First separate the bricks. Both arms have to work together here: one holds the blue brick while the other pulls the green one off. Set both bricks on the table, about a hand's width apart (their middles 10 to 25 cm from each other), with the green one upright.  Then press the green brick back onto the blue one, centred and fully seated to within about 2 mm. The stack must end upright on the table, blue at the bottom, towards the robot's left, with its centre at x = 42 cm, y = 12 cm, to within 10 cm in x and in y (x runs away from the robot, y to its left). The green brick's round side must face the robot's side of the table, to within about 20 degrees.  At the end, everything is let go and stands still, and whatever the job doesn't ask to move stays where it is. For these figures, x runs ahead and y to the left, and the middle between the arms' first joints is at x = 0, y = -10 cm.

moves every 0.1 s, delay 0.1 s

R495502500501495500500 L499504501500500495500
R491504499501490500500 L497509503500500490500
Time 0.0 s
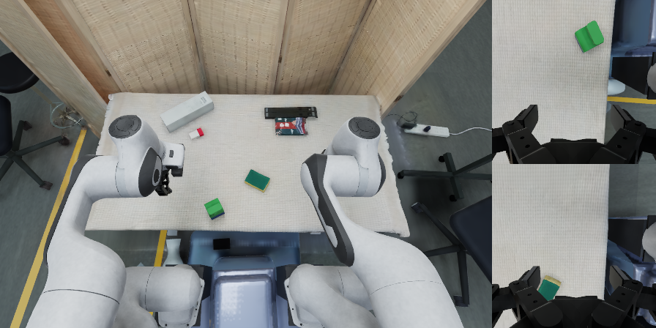C566 R568705323501600497498497400085e565619207 L441700325502600499501499400085e438620207

R477510498502482500500 L493521507500500482500
R465516497502477500500 L490533511500500476500
R469516496502481500500 L493532509500500480500
R465519494501482500500 L493537509500500481500
R462520494501482501500 L495539511500501482500
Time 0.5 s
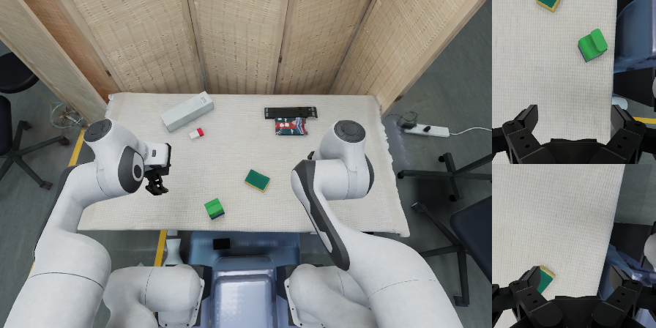C566 R560708323502600499519499402085e568619207 L435708327523597500502499400085e435617213

R459521494500481501500 L495540512500501482500
R455523494500481501500 L492544514500501481500
R454524494500482501500 L490546515500500480500
R455525495499483501500 L489545515500500481500
R455526496499488501500 L488545517500500481500
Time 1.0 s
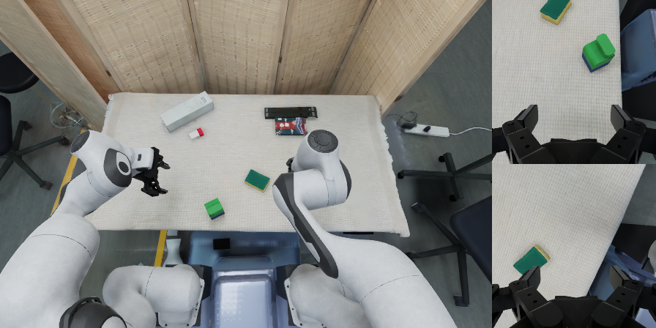C566 R545714321502600501539500408085e570619209 L431722330545589500502499400085e430614228

R454527497499492501500 L486544520500500481500
R455526497498496501500 L486543521501500482500
R454527497 L486544521500501483500
R453527496 L487545520499502482500
R454526497 L488543520499502482500
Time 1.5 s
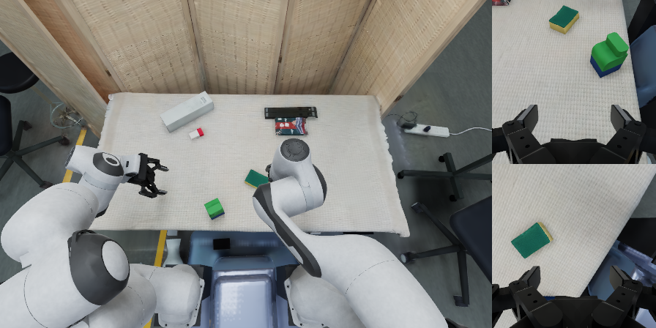C566 R529721320501600501546501411085e570616215 L427737335565576503504500400085e429614253

R453526497 L489545521499502482500
R452525498 L490547520499502482500
R452524498 L490546519499502482500
R450524499 L492545518499502481500
R449524499 L495543518500501480500
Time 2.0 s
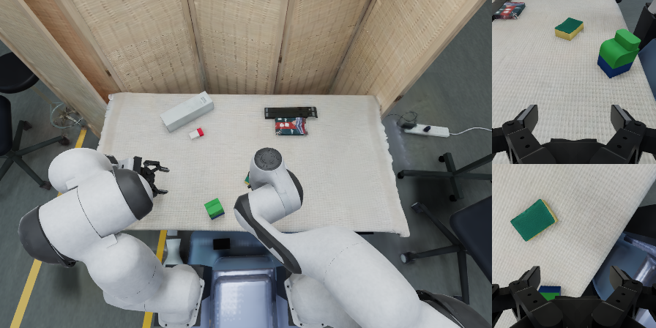C566 R514729318501600502546501411085e566613224 L423751340580560502504499400085e430623284

R449524499 L497540518500501480500
R448525499 L499533516500501481500
R448526499 L499526514501501482500
R449525499 L500519513501500483500
R449526499 L500511511502500487500
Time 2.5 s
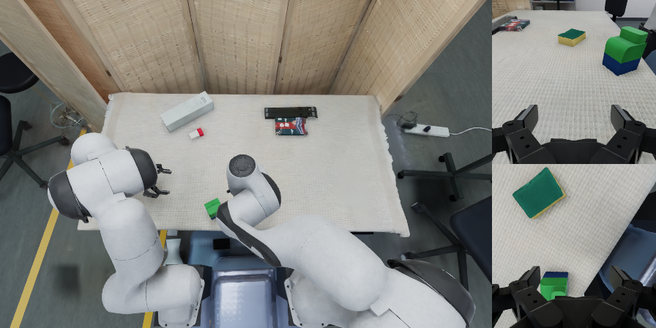C566 R498736316501600501546501411085e560612235 L422763343591542501502497400085e424639302

R450526499 L500506509502499491500
R453525500 L501502507502499494500
R463521501 L502499506502499496500
R468518501 L502497505502499496500
R472516501 L502497505502499497500
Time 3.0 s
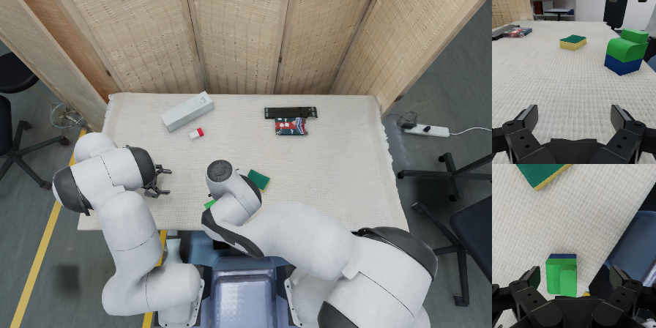C566 R484742315500600500546500411085e553612246 L422765345593537501502498400085e420645306

R475514501 L501499503
R477513500
R479512500
R482511500
R486510500
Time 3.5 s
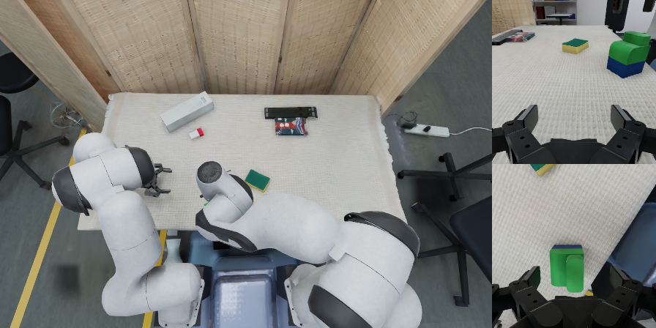C566 R478744315501600500545500411085e550613252 L422765345594535503503499400085e420645307

R487509500
R487509500
R485509500
R486509499
R488508499
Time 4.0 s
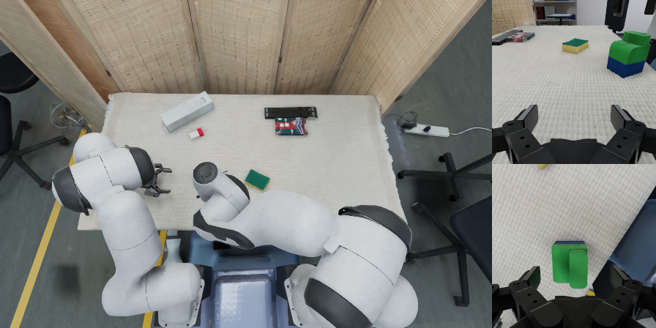C566 R475746314501600500545500411085e549614255 L422765345594535503503499400085e420645307

R491507500
R493506500
R494506500
R495505500
R496504500
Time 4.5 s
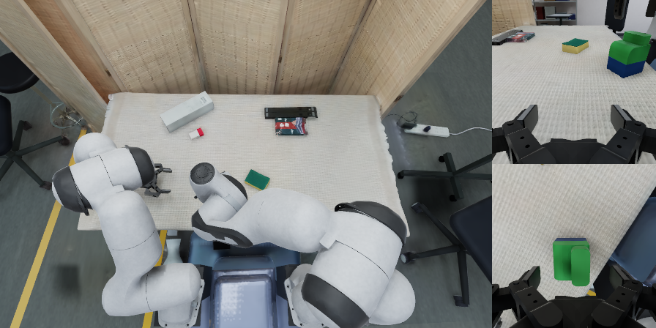C566 R473747314501600500545499411085e548614257 L422765345594535503503499400085e420645307

R498502500
hold
hold
hold
hold
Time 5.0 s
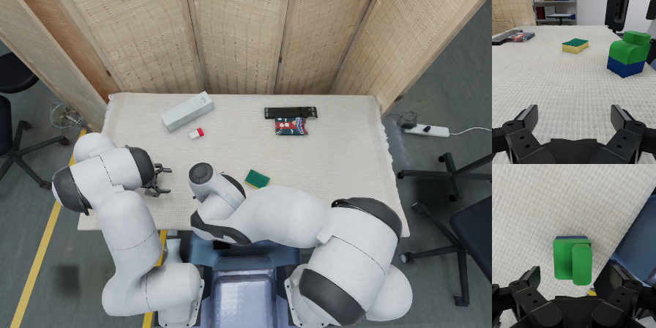C566 R472748314501600499545499411085e547615259 L422765345594535503503499400085e420645307

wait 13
R502501499
R502501499
R500503500
R498505501
R496516502
R494527503
R494539503
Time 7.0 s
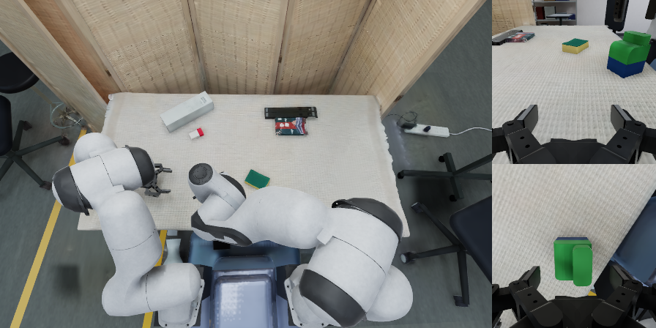C566 R473749315502600501546500411085e547615260 L422765345594535502503499400085e420645307

R494548502
R494548502
R494544502
R494533503
R494524503
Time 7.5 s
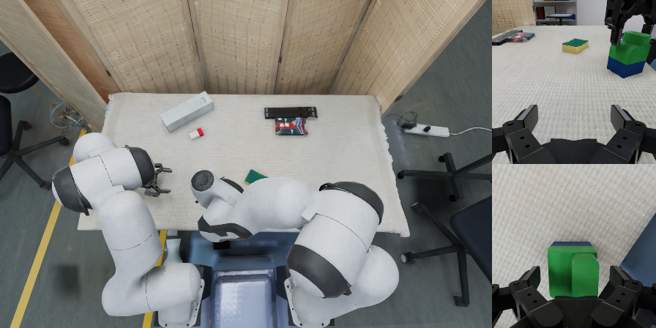C566 R473762314502600500546499411085e543618269 L422765346594535503503499400085e420645307

R493515504
R493509505
R493507505
R493506506
R493506506500501500460
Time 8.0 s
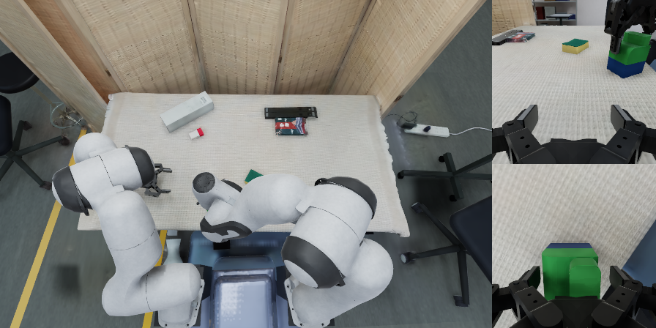C566 R473764314502600500546499411085e542620272 L422765345594534503503499400085e420645307

R493506506500501500460
R494506505500500500460
R495505503499500501460
R497504502499500501460
R499503500499500500460
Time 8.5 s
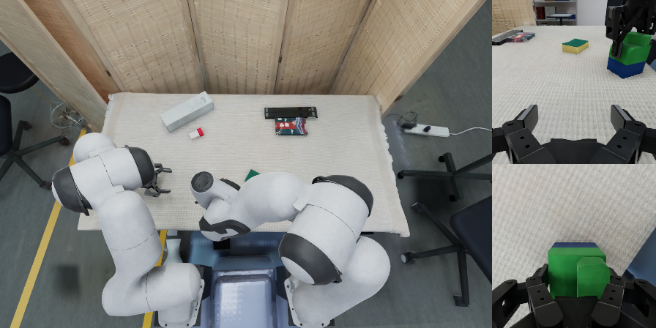C566 R471765315501600500545500411060e541621273 L422765345594534503503499400085e420645307

R500503499499500500460
R500503499499500500460
R500503499
R500503499
R500503499
R500503499
R500499499
R500494499
R500482499
R500471499
R502467498
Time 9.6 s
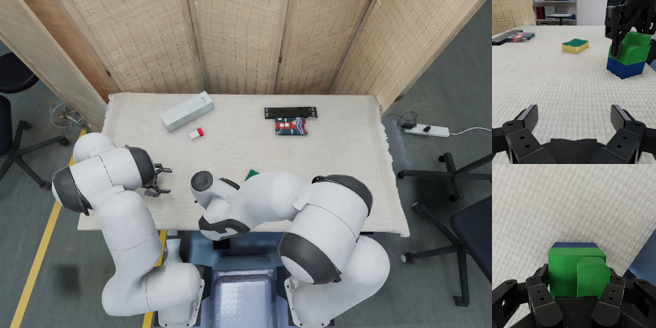C566 R470764316501600500544500410060e541620272 L422765345594535503503499400085e420645307

R504465497
R507472496
R509479495
R510486495
R510490495
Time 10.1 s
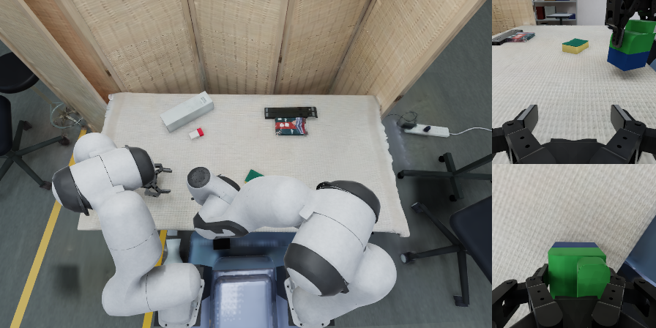C566 R469758317500600501544501410060e543618268 L422765345594535503503499400085e420645307

R510491494
R509491494
R508491495
R507492496
R506495497
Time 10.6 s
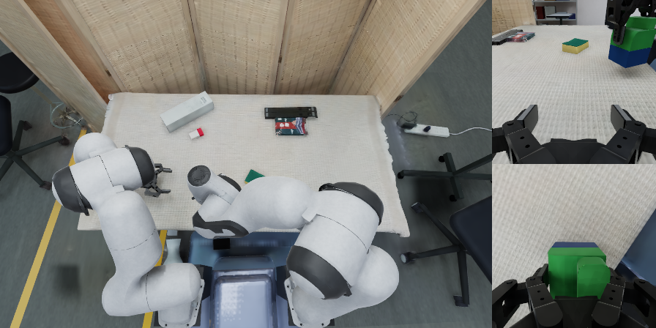C566 R470756316501600499545499411060e544618267 L422765345594535503503499400085e420645307

R504498498
R502501499
hold
R498502501
R497502501
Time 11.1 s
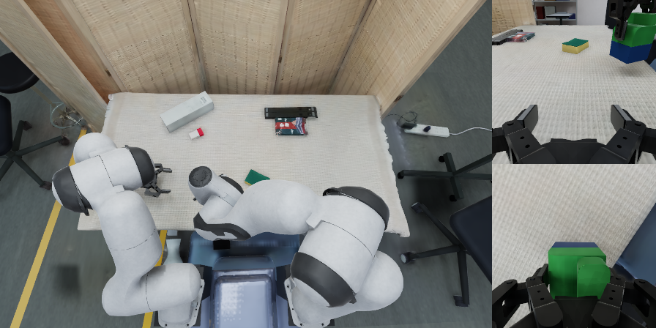C566 R472755315502600500546499411060e545617265 L422765345594535502503499400085e420645307

R497501501
R497501501
R497501501
R497501501
R497501501
R497501501
R497501501
R497501501
R497501501
R497502501
R498502501
R499501501
R499501501
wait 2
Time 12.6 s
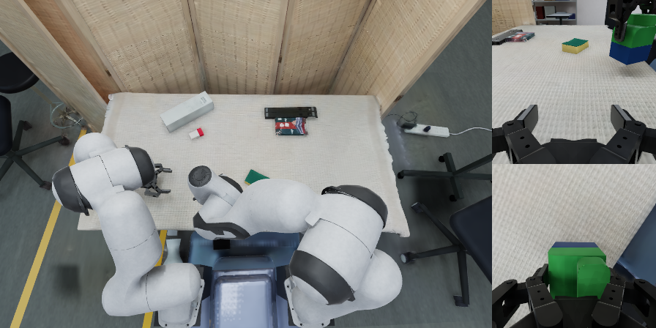C566 R471755315501600499545499411060e544617266 L422765345594535502503499400085e420645307

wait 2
R499500503501495500490
R497500505501490500490
R493500513501483500490
R488501520500477500490
R482502529500473499490
R479503537500471499490
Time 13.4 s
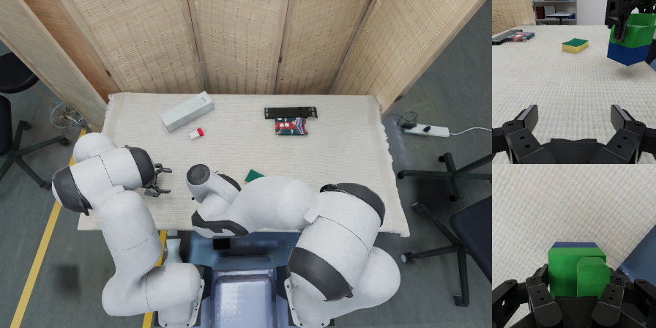C566 R467755319500600501561501421060e543619269 L422765345594535502503499400085e420645307

R477504541499471498490
R476504544499471497490
R475504545499471497490
R474503545499470497490
R475503542499470497490
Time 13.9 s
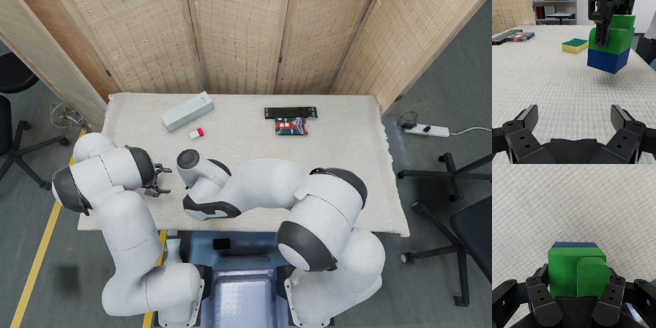C566 R458755333499600501584501446060e539625280 L422765345594535502503499400085e420645307

R476503540499470497490
R479502535499470498490
R482502530499470498490
R486504523500470498490 L501500500
R489506517500470498490
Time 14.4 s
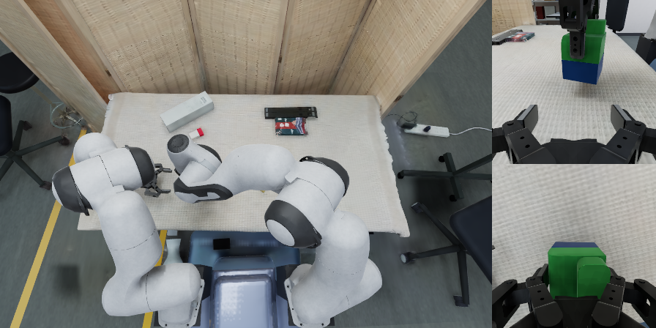C566 R450756345499600501598501478060e536632289 L422765345594535502503499400085e420645307

R493511511500475498490 L507503500
R496515506499479497490 L513505500
R499518503499486497490 L526510501
R499518502499491498490 L537514502
R499512502500495498490 L532511503
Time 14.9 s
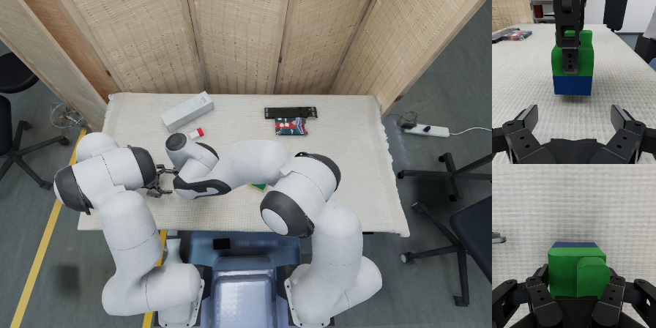C566 R449763347500600500600500500060e534637294 L427767344594535500501498400085e422645307

R499507503501496499490 L533510505
R498503504501497499490 L529508505502497499500
R498502504501497499490 L526508506502497499500
R498503504501497499490 L522506506502497499500
R499503503501497499490 L519505506502497499500
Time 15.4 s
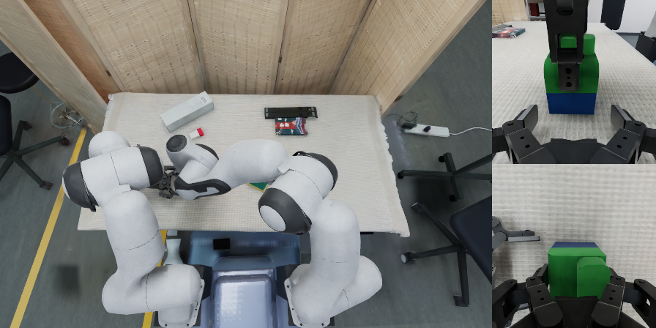C566 R449765347500600500600500500060e534639295 L437771344594535498500496400085e425645308

R499503503501497499490 L517504507503496499500
R499503503501497499490 L515503507503496499500
R499503503501497499490 L514502506503496499500
R499503503501497499490 L513502506503497499500
R499503502 L510501506503497499500
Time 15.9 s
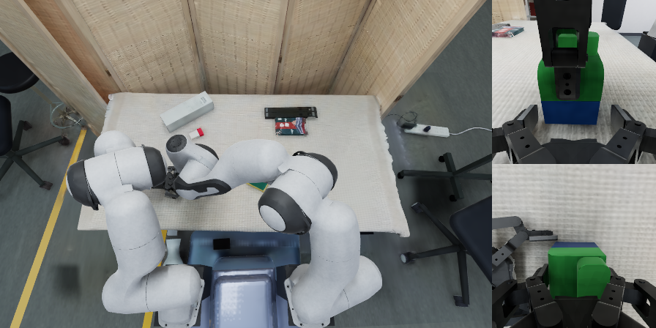C566 R449765347501600500600499502060e534639296 L442772344594535498500496400085e427645309

R499503501 L510501507503497499500
R499503500 L511501507503496499500
R500503499 L509500507503496499500
R500503499 L507500506503497499500
R500503499 L505499506503497499500
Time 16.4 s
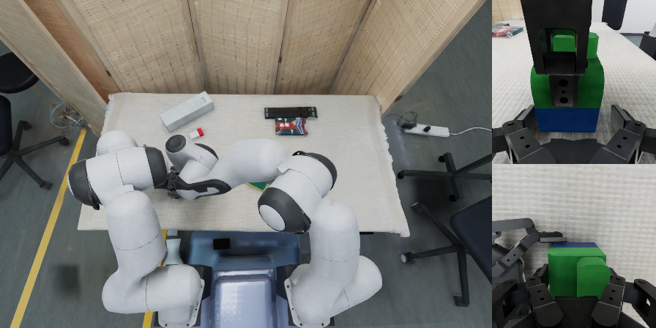C566 R449765348501600501600499503060e534639296 L444773345594535499500496400085e428645309

R500503499 L504499507503497499500
R500503499 L503499507503497499500
R500503499 L503500506503497499500
R500503499 L503500505503497499500
R500503498 L502500503
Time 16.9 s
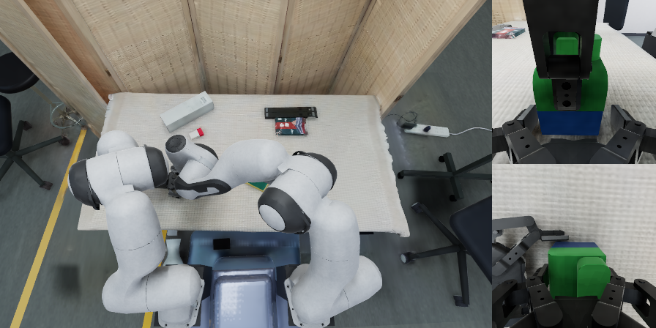C566 R449765348501600501600499503060e534639296 L445773346594535501502498400085e428645309

R500503498
R500503498
R500503498
R500503498
R500503498
R500503498
R500503498
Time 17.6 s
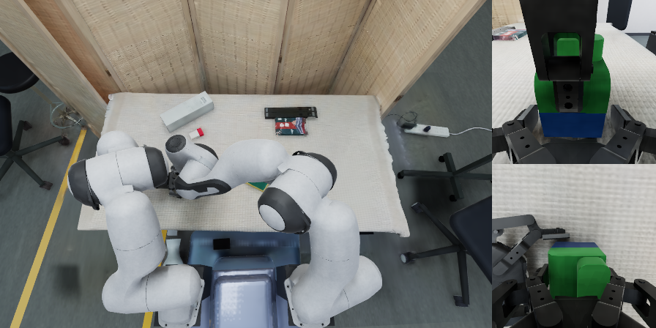C566 R449765348501600501600499503060e534639296 L445772346594534503503499400085e428645308

R500503498
R500503498
R500503498
R500503498 L500500500500501500460
R500503498 L500500500500501500460
R500503498 L500500500500501500460
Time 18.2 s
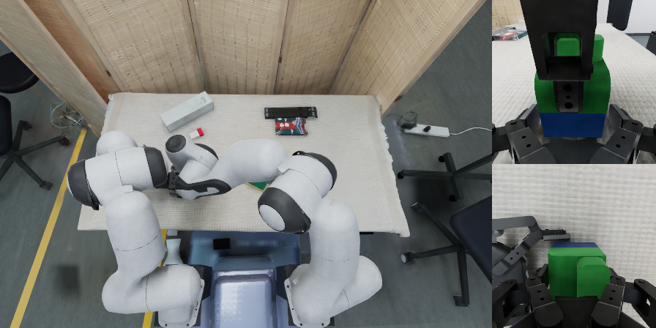C566 R449765348501600501600499503060e534639296 L445772346594534503503499400072e428645308

R500503498 L500501500500501500460
R500503498 L500501499500501500460
R500503498 L500501498499501500460
R500503498 L500501498499501500460
R500503498 L500501498499501500460
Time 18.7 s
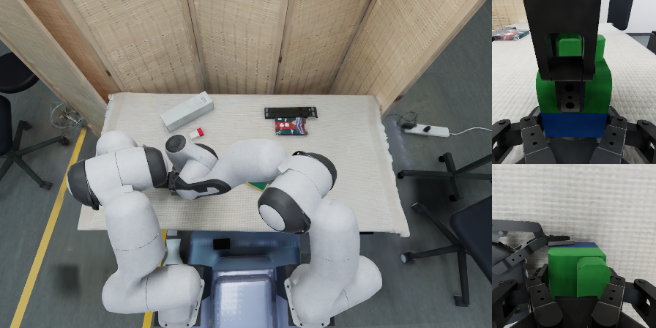C566 R449765348501600501600499503060e534639296 L445772347594534503504499400060e428645308

R500503498
R500503498
R500503498
R500503498
R500500498
R500498498
R500492498
R500485498
R500478498
R500472499
R500470499
R500466500
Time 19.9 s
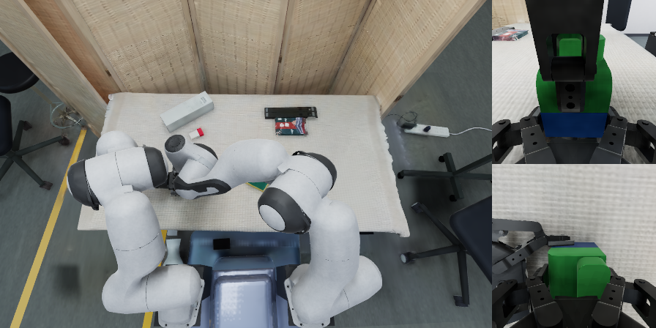C566 R449765348502600500600498503060e534639296 L445772346594534502503498400060e428645308

R499464500 L499502501
R499462500 L499503501
R499460500 L498504501
R499460500 L498505500
R499459500 L498507500
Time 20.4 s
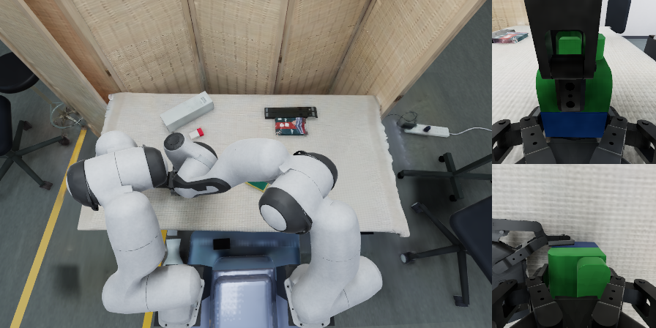C566 R449763348502600500600498503060e534639296 L446770346594533502502498400060e428644308

R498457499 L498508500
R498459499 L497509499
R498460499 L497510499
R498462499 L497511499
R498463499 L497512499
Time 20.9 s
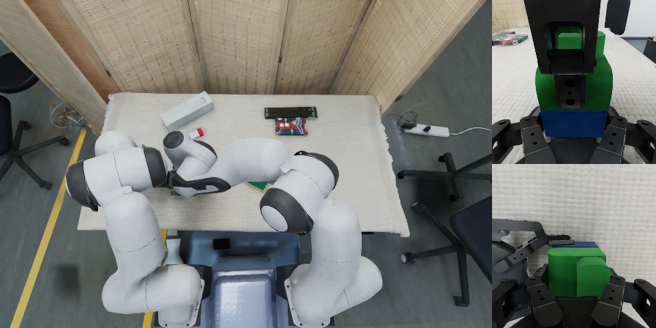C566 R449761348503600499600497502060e535638295 L446769346595532501502498400060e427644307

R498465499 L496513499501499503490
R497469499503499502490 L495516500501499504490
R496474499503499502490 L495520499501499505490
R497480499503499502490 L495525499500499507490
R497485498 L496530498500499508490
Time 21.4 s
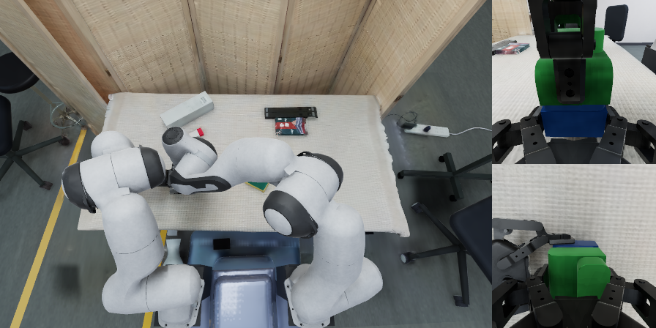C566 R449755348502600499600498503060e536635292 L446764347596528502502499400060e427643307

R498490498 L496533498500499508490
R501499498 L499526499500499505490
R510519499499502497490 L502510503
R513533500497503497490 L500500508
R510533502497503497490 L500500508
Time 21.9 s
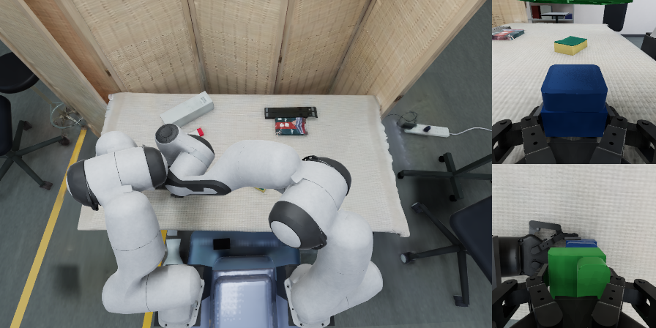C566 R448746347500600503600500505060e538631288 L445772344594534500501497400060e427645308

R503525505498502499490 L500500508
R496513506 L500500508
R492503506 L500500508
R491496506 L500500508
R493494504 L500500508
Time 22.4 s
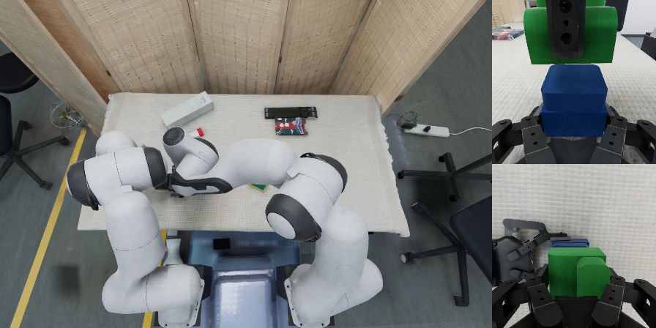C566 R450753347501600500600499504060e537633291 L445772344594534500501497400060e427645308

R495495502 L500500508
R498498499 L500500508
L500500508
R502501499 L500500508
R502501499 L500500508
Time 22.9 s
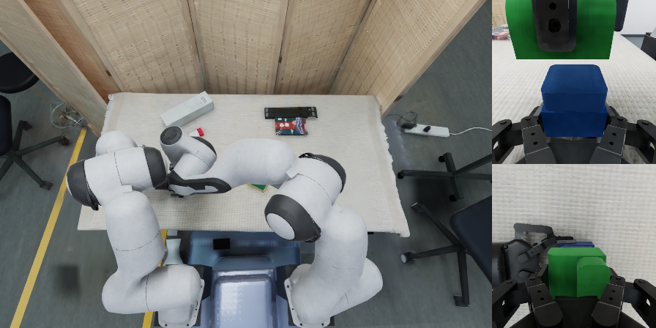C566 R448752348500600501600500503060e536634291 L445772344594534500501497400060e427645308

R502501499 L500500508
R502501499 L500500508
R508501499499495499490 L500500508502498501525
R514500499500490499490 L500500508502498501525
R529500499500482500490 L500500508501498501525
R543499498499477500490 L500497508502498500519
R542498497500480500490 L498496510502497500510
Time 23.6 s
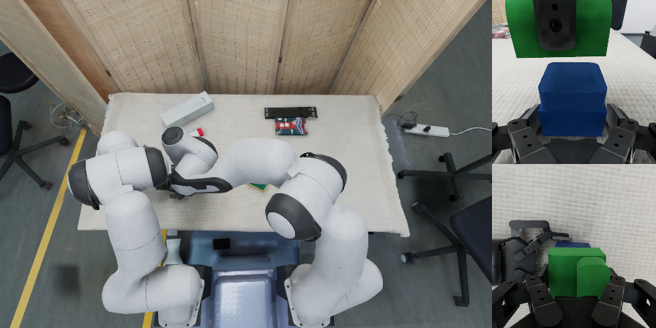C566 R452753349501600500599499515060e538633291 L446774344594535499500497400084e428645309

R547495496501479501490 L495495510502497500500
R548493494501477501490 L494495510502497500500
R544493492501479501490 L493495510502497499500
R548494492501478501490 L484493510502497499500
R550496491501477502490 L474491510502497499500
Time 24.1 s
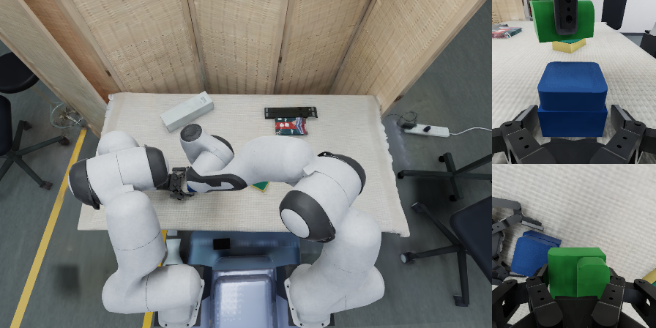C566 R467753351502600500592498538060e546629290 L446774344594535499500497400085e427645309

R543496490501480502490 L473491509501497499500
R537507490501479502490 L464486506
R530517490501477502490 L459481502
R522517490500480502490 L464480499
R515526491500482501490 L465477499499501497500
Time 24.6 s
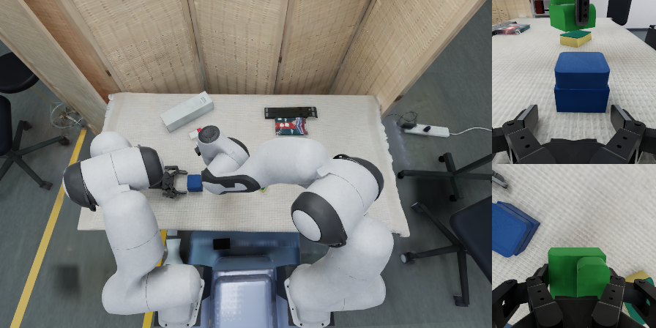C566 R479757350501600501580499560060e551627288 L435773346593538503503500400085e424646308

R509530494501484501490 L469476498499501496500
R504533497501486502490 L472476498499501496500
R503530497500489502490 L478478498498501496500
R502527498499493502490 L483480498498501496500
R502523499500495502490 L488482497497501496500
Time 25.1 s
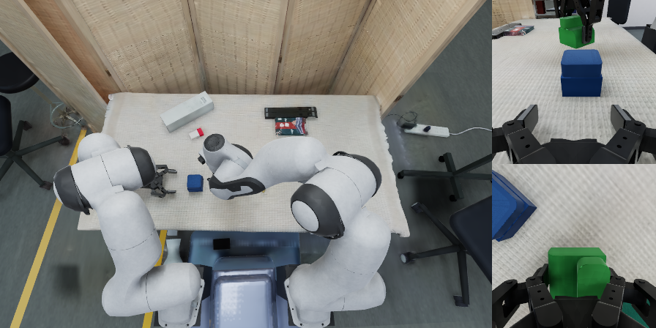C566 R481766349501600501571499571060e551629292 L425770346593538504504501400085e420646307

R501519500500496502490 L491483497497501496500
R500516501501497501490 L493484497497501496500
R500514501 L493484496498501496500
R499511502 L493484496498501496500
R499511502 L494484496498501496500
